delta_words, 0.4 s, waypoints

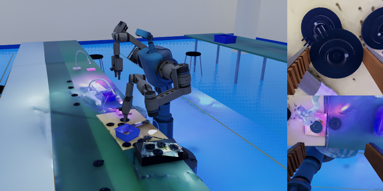R -197 562 1949, -1 100 -1, -42 1 91, 64. L -124 781 1675, -14 99 0, 13 2 99, 54. Base. Head 0 66. Camera 827, 0 34 94, 100 0 0

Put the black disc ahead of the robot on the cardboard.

R right 0 tipaway 0 close 2 L right 41 up 3 away 16 tipaway 1 cw 4 close 7 B500500500
